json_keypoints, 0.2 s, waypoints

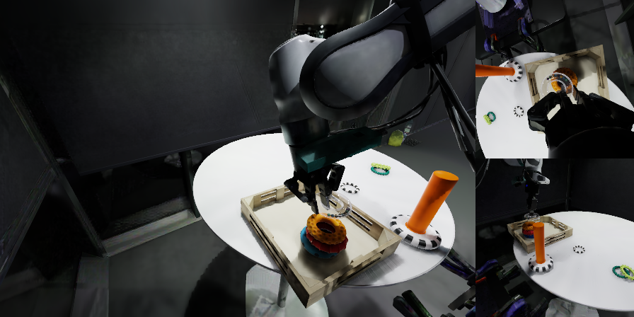R 485 229 130, -28 -14 -95, 28 94 -22, 23. Camera 285 553 445, 77 -42 -48, -50 -87 -4
{"arm": {"points": [518.5, 245.7, 244.2, 479.3, 208.4, 134.9, 491.3, 248.7, 125.4]}}

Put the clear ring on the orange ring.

{"arm": {"points": [523.2, 256.7, 242.1, 484.0, 229.8, 131.4, 490.2, 248.3, 126.6]}}
